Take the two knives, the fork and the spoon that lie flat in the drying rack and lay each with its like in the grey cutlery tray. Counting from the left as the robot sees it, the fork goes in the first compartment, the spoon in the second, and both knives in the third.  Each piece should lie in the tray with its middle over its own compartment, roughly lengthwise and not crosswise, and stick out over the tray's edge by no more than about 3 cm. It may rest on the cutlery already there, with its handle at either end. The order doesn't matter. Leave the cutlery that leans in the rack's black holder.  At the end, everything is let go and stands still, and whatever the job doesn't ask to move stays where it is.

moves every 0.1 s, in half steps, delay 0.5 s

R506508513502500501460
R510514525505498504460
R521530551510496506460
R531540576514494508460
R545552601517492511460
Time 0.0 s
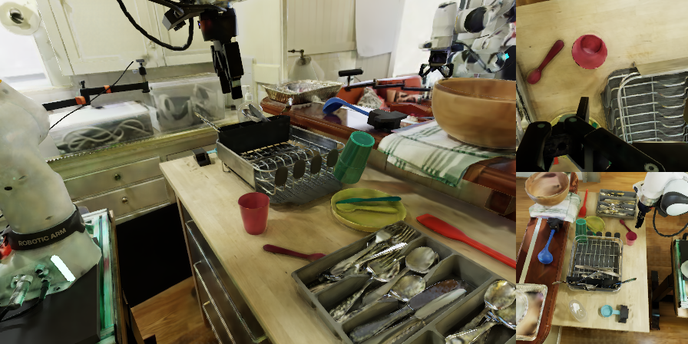C526 R484528399509600500466503594085e365450359

R555560615520490514464
R565564626522488515473
R570568630524488516483
R574570631524488516493
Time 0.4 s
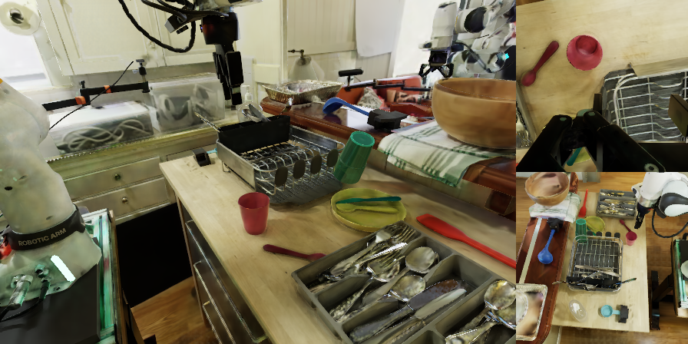C526 R485531402508600502466500594057e368450360

R576570632526488516500
R576568632525488514500
R576568632525488514500
R573568633525488514500
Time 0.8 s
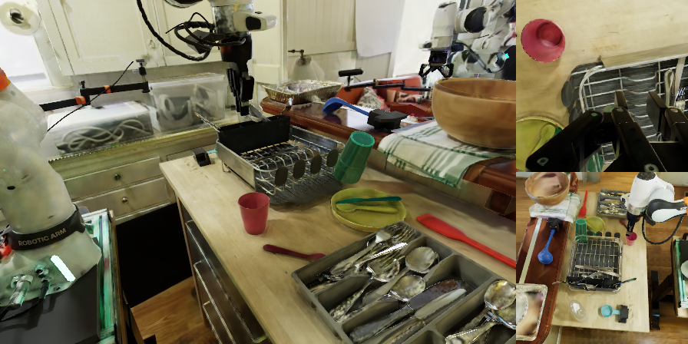C526 R490541420500599513463487592016e382449366

R572568637525486514500
R559572636524488511500
R545574635522488510500
R523566620515492506500
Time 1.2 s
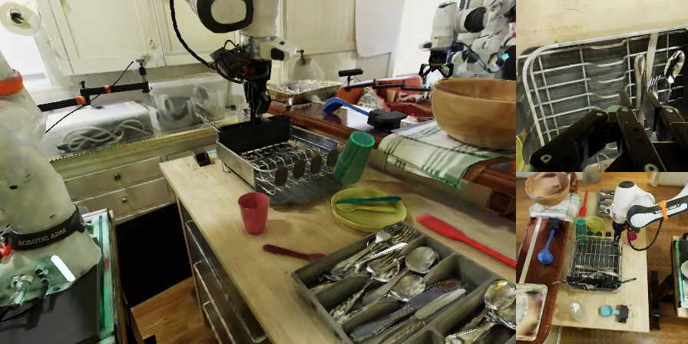C526 R497553438490596525461473588016e399451375

R511558607510494502500
R503538582507496498500
R500522562505498498500
R505506538
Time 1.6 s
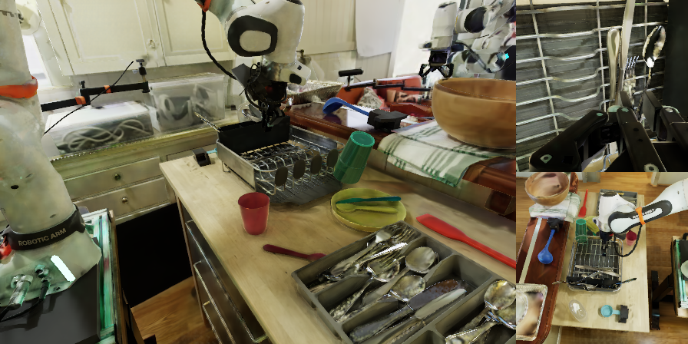C526 R503562454482592534459462583016e413457384

R509496523
R511492515
R512490513
R512492513
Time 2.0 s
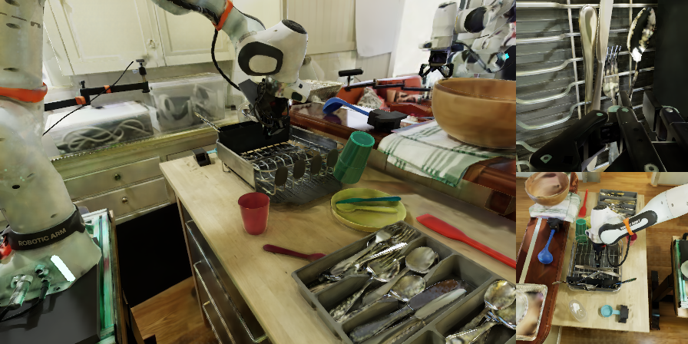C526 R502573469478591536458458580016e421463391

R510492512
R509494510
R506498507
R502500505
hold
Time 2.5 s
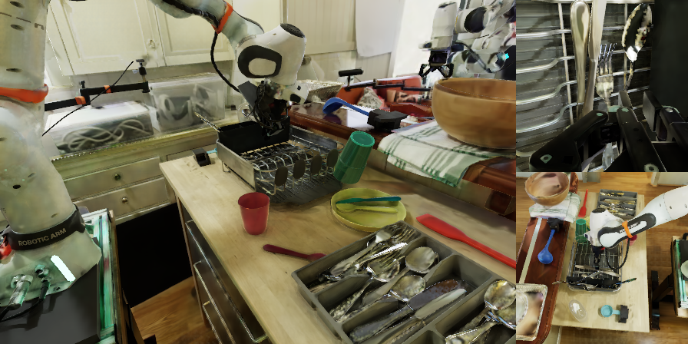C526 R502574470479590537458457580016e422464392

hold
hold
hold
hold
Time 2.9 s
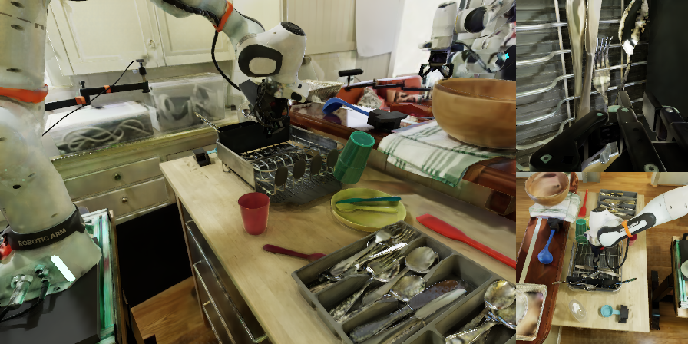C526 R503573471479590538458457580016e422464392

hold
R498512506
R494526510
R488550521
R482570530
R479580533
R478584530
R481566521
R487548512
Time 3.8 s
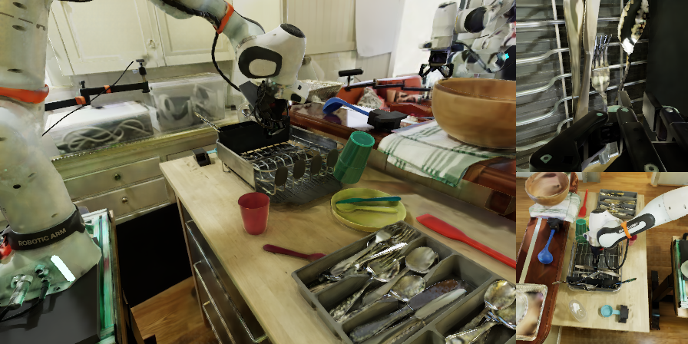C526 R503574473480590538458457580016e423465393

R492530505
R492518503
R493514502
R492514503
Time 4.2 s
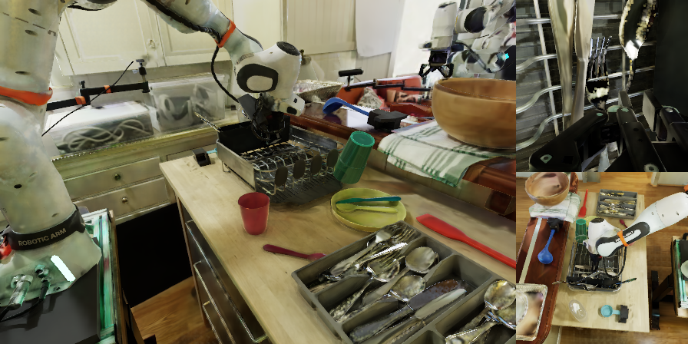C526 R501585478479590538459457580016e426468397

R493512502
R494508500
R497504497
R497502497
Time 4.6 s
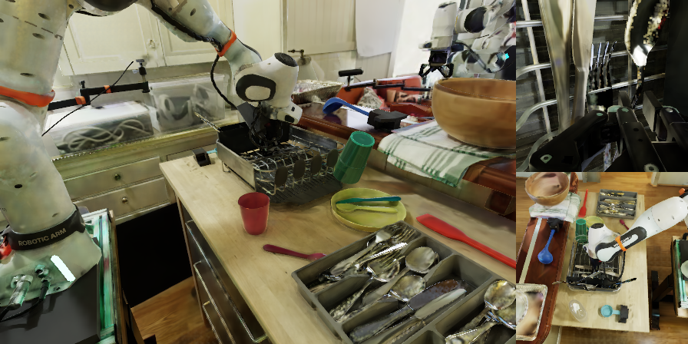C526 R499591480479590538459457581016e427471399

R498500495
R498500495
R498500495500498500484
R498500495500498500484
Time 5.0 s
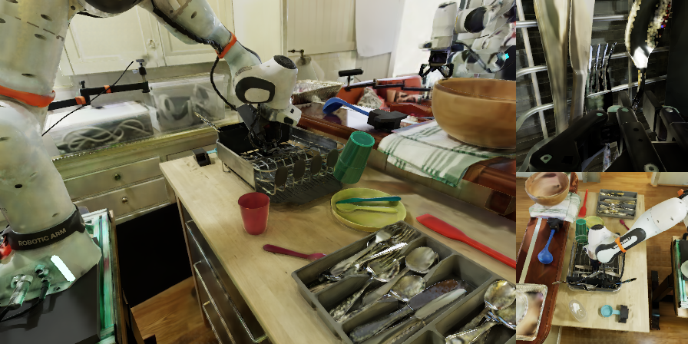C526 R499592481479590538459457581016e428471400

R498498495500500500487
R498498495500500500493
R498498495500500500493
R498498495500500500493
